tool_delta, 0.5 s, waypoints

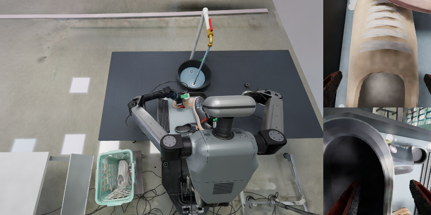R 324 1023 289, -45 85 -27, -86 -50 -11, 50. L 184 1111 478, 58 81 3, 4 0 -100, 91. Camera 1166, 0 93 36, 100 0 0

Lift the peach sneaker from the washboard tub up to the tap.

R501501508500500500499 L502499506500500500501
